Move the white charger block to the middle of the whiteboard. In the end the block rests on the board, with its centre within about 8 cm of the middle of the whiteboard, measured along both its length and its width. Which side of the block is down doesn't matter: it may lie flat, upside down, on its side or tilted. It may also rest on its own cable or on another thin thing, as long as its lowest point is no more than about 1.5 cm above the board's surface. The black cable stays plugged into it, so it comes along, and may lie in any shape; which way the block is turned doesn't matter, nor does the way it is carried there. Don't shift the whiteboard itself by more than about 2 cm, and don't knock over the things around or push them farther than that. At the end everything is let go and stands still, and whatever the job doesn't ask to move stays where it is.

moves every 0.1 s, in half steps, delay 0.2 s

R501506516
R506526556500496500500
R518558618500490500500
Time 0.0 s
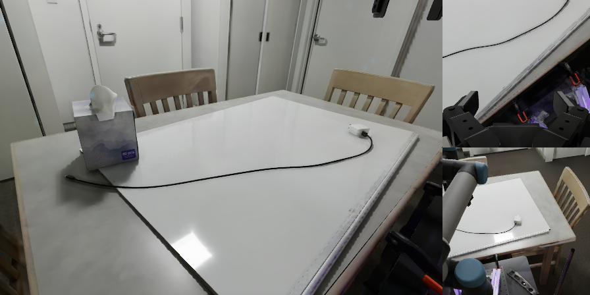C527 R576496362501600501600499500085

R538598686500484500500
R567644743500478500500
R562626705498482499500
R592662724497480501500
R575626660497486501500
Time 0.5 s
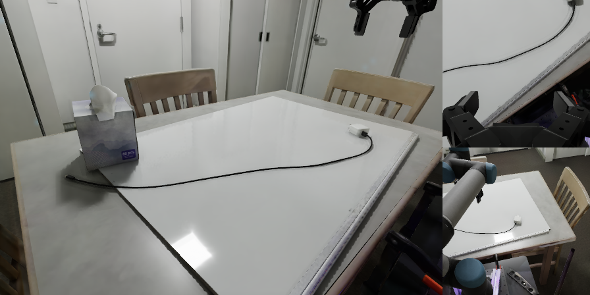C527 R580507386501600501600499507085

R607664680497482501500
R586628632499486502500
R621666649500482500500
R645694650500480500500
R621664616500484500500
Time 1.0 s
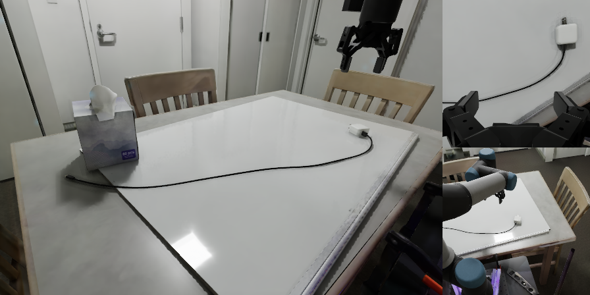C527 R593528411500600500599500515085

R634676604497484501500
R626666580497486501500
R607640559497488501500
R577602538499492502500
R548566521
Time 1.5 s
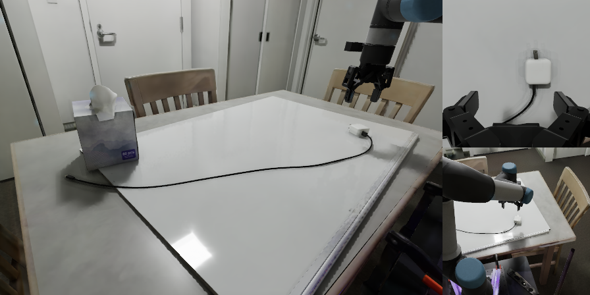C527 R613553429500600500597500524085

R527538509
R513522502
R506514496
R503510495
R501506494
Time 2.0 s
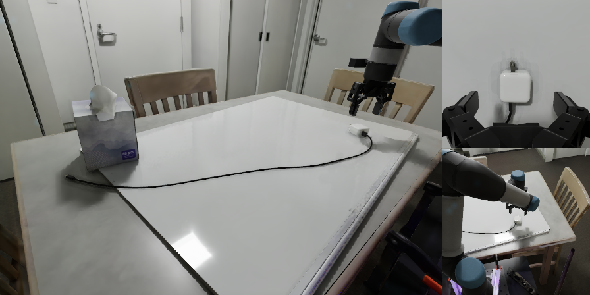C527 R619561432500600501597500526085

R500504496
hold
hold
hold
hold
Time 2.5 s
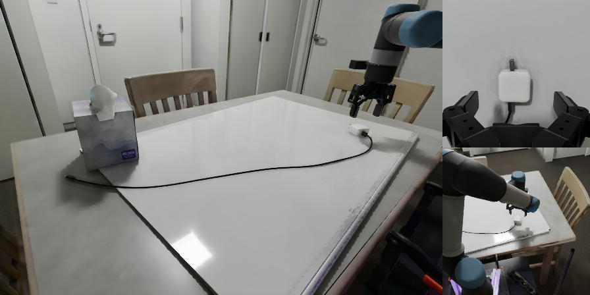C527 R619562432500600500597500526085

R497510501
R496522500
R496530500
R495538502
R495544502499500497500
R495544502
R495546502
R497546501501502498500
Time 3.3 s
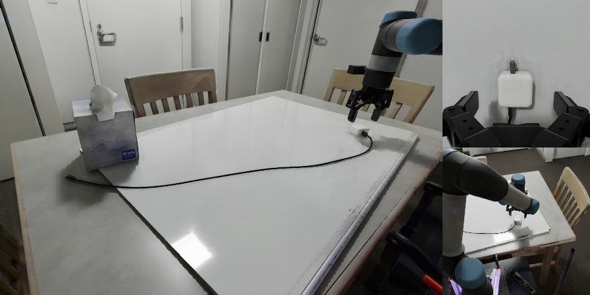C527 R618567432500600500597500525085

R497544501
R497540501
R497534501
R497522501500500500460
R497510501500500500460
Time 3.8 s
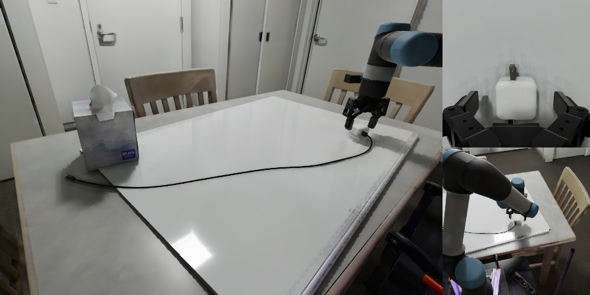C527 R618573432500600500597500524085

R499502502500500500460
R499498502
R499496502500500500460
R499494502500500500460
R497492501500500500460
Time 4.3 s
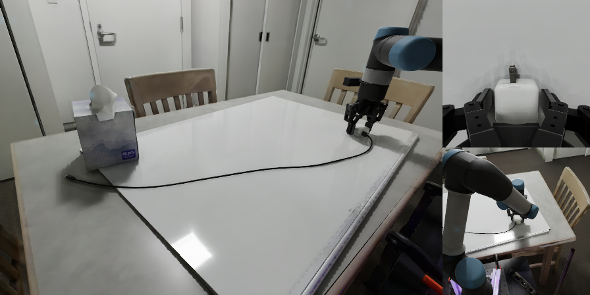C527 R618574432500600500597500524045

R497490501500500500460
R500486500500500500460
R501484503500500500460
R501472503500500500460
R500460504
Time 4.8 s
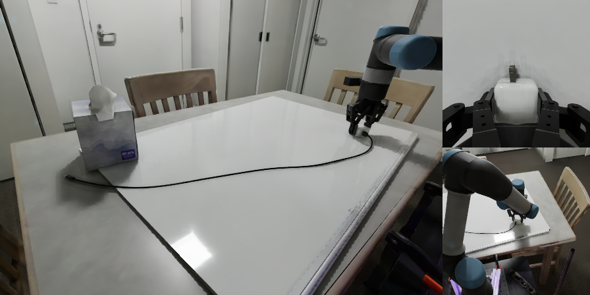C527 R618574431500600499597500524042

R492430503
R483404503
R470394498
R459390498
R458406495
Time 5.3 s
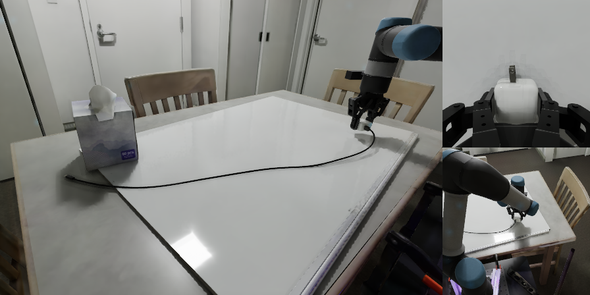C527 R617566431500600498597500524042

R460422496
R468442497
R476458499
R485472504
R489480504
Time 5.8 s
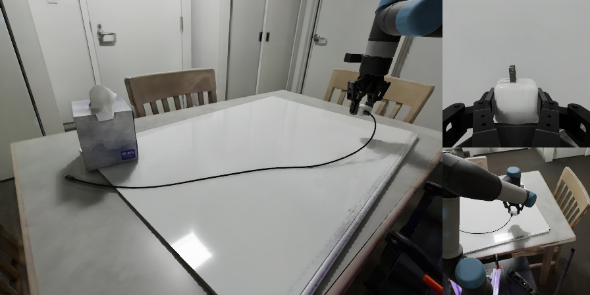C527 R612555429500600498597500524042

R493486505
R496488504
R497490505
R497490505
R498492504
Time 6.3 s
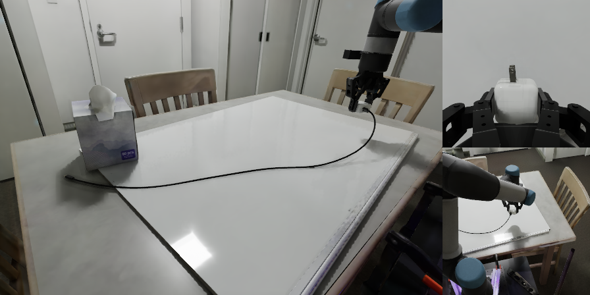C527 R611554429500600499597500524042

R499496502
hold
hold
hold
hold
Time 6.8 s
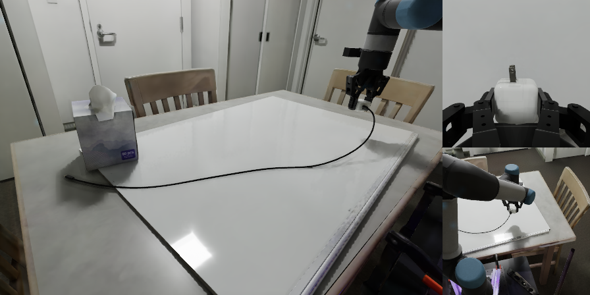C527 R611552430500600499597500524042

R482506500
R431516499
R358532494
R278550480
R303546479
R258558456
R231566430
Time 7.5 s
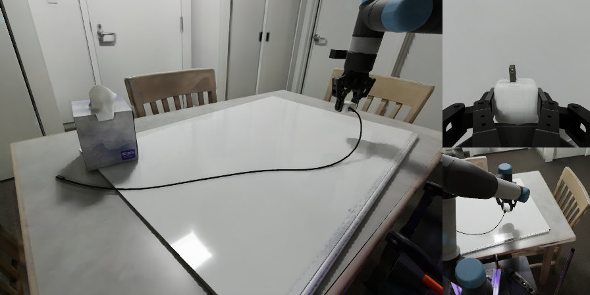C527 R593556429500600500597500524042

R281554438
R269558417
R286556410
R321548416
R371538436
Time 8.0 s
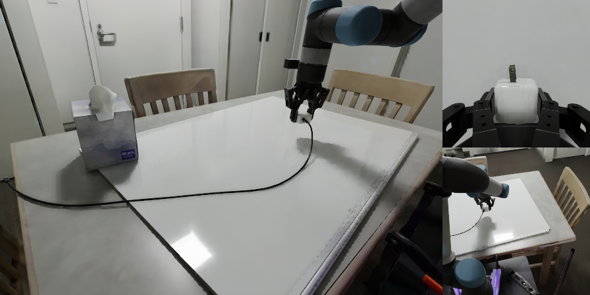C527 R558564420500600500597500524042

R420526458
R458516477
R479510488
R492508494
R496506498
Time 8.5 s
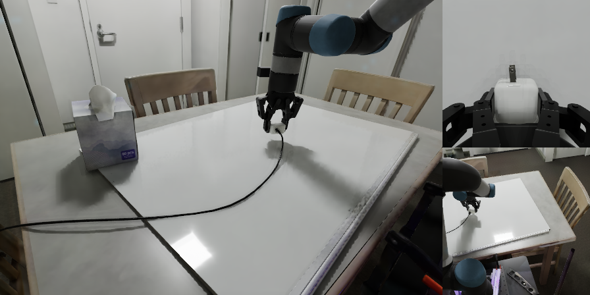C527 R543568412500600500597500524042

hold
hold
hold
hold
R504498502
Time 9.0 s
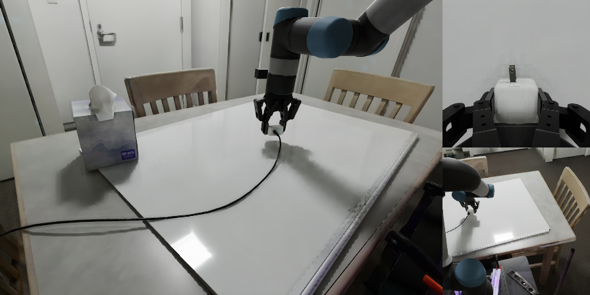C527 R542569411500600499597500524042

R504498502
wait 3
R500508500
R500518500
R498524499
R499530497
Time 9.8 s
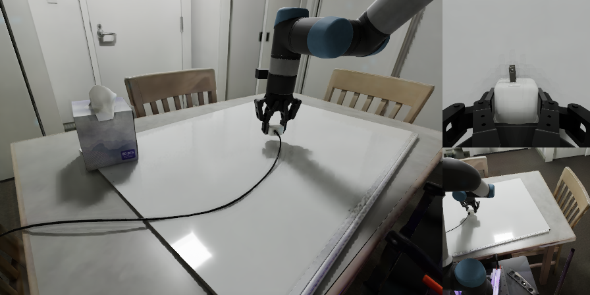C527 R542569412500600499597500524042

R499528497
R500524496
R500520496500500500540
R500514496500500500540
R500512496500500500540
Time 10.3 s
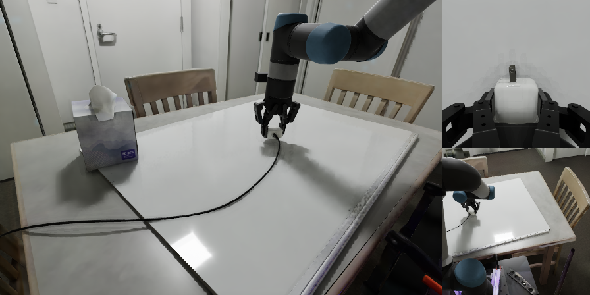C527 R542572412500600500597500524042

R500510496500500500540
R501508494500500500536
R501506494500500500521
R500490496500500500508
R499472497
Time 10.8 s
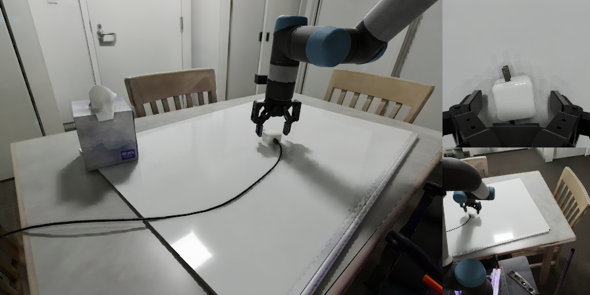C527 R542573412500600500597500524082

R499430497
R500392500
R499366502
R499350502
R499362502
